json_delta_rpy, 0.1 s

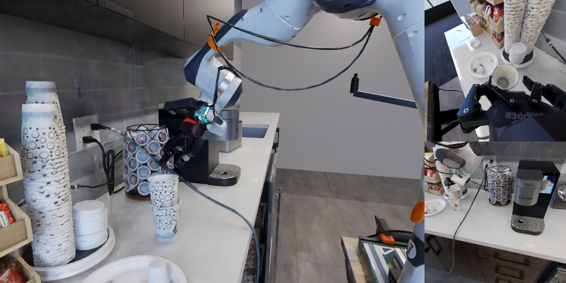R 613 -119 207, 28 68 -67, 85 -51 -16, 84. Camera 275 543 438, 29 -93 -21, -95 -30 0

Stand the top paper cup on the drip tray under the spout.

{"arm": {"position": {"x": 0.2, "y": 1.6, "z": -4.6}, "rotation": {"roll": 0.1, "pitch": -0.2, "yaw": 0.1}, "grip": 0.94}}
